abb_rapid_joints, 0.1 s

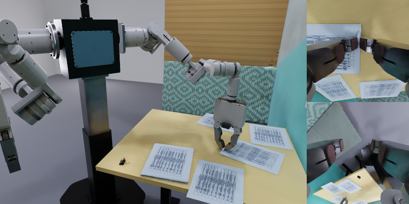R joints 152 -107 -63 -100 123 -142 -140, 355 -436 200, 0 2 -100, -100 3 0, 101. L joints -128 -59 132 -83 -46 97 41, 552 518 12, -1 0 -100, -96 -28 1, 15. Torso joints 324. Base. Head 16 52. Camera 1200 -403 672, -77 53 -34, 57 82 0
T_ROB_R: MoveAbsJ [151.8,-107.3,-62.6,-99.8,123.0,-142.3,-140.3], vmax, fine, tool0;
T_ROB_R: g_MoveTo 101.0;
T_ROB_L: MoveAbsJ [-128.0,-59.0,131.7,-83.1,-46.2,97.0,41.3], vmax, fine, tool0;
T_ROB_L: g_MoveTo 15.5;
Set_torso [323.9];
Set_base [0.0,0.0,0.0];
Set_head [16.5,51.5];

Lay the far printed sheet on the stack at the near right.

T_ROB_L: MoveAbsJ [-129.0,-58.7,131.4,-84.0,-47.0,98.6,41.0], vmax, fine, tool0;
T_ROB_L: g_MoveTo 14.9;
Set_head [16.4,51.5];
